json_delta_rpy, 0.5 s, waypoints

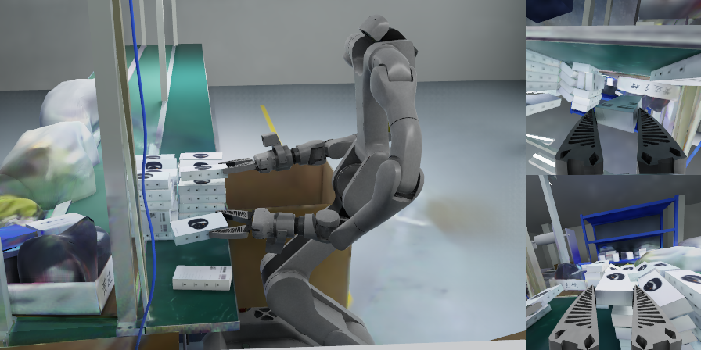R 460 -151 194, 99 13 -10, 12 -98 -13, 86. L 501 162 126, 97 -22 -2, 22 96 -19, 97. Camera 540 1843 896, -10 -93 -34, -99 11 0

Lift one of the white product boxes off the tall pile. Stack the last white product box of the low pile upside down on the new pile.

{"right": {"position": {"x": -5.4, "y": 39.2, "z": 19.2}, "rotation": {"roll": 22.4, "pitch": 4.3, "yaw": 8.7}, "grip": 0.37}, "left": {"position": {"x": -7.4, "y": 113.8, "z": 51.8}, "rotation": {"roll": -22.3, "pitch": 4.7, "yaw": 13.7}, "grip": 0.47}}
